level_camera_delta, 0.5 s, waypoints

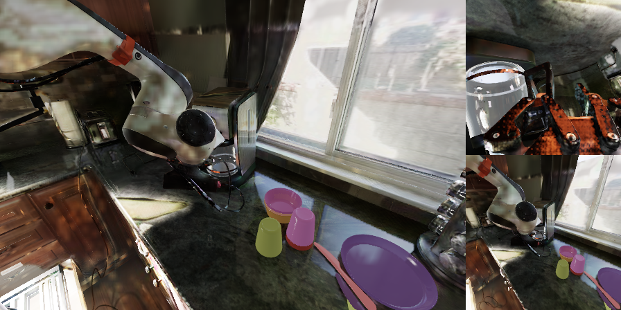R -163 331 563, -27 64 72, -96 -26 -13, 38. Camera 491, -2 47 88, 100 4 0

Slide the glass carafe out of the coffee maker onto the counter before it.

R506515529528481504499
